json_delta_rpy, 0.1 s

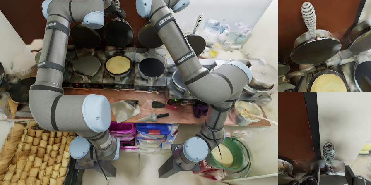R 712 -98 622, 69 0 -72, 0 -100 0, 46. L 618 145 567, 59 -14 -80, -30 -95 -5, 88. Camera -200 3 1018, 57 0 -82, 2 -100 2

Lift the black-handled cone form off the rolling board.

{"right": {"grip": 0.52}, "left": {"position": {"x": -14.2, "y": -3.2, "z": -8.9}, "rotation": {"roll": 0.0, "pitch": 0.3, "yaw": -2.1}}}
